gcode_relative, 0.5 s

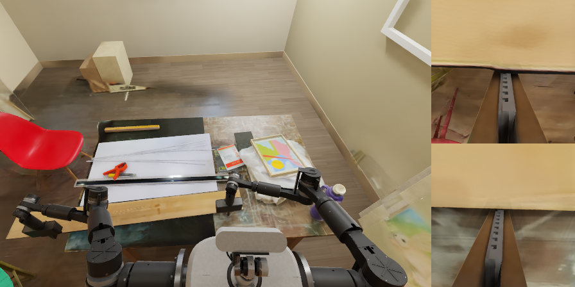R 414 7 15, 0 1 -100, 16 -99 -1, 0. L 259 955 7, -1 0 -100, 16 -99 0, 0. Camera -104 77 1237, 65 1 -76, 3 -100 1

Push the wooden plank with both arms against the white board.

T1 G91 G1 X-20.4 Y-0.5 Z38.6 A0.0 B0.4 C0.2 S55.0
T2 G91 G1 X-17.3 Y-2.0 Z40.5 A0.1 B-0.1 C-0.1 S55.2
